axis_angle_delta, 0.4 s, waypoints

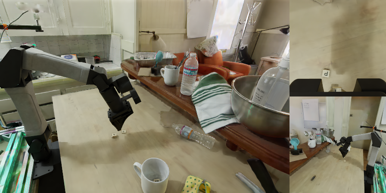R 309 -99 59, 38 -11 -92, -27 -96 0, 15. Camera 125 -590 488, 48 74 -47, 85 -53 3

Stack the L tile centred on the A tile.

position: -1.8 1.0 0.2; rotation: -0.13 -0.66 -0.74 2.4; gripper: 0.9
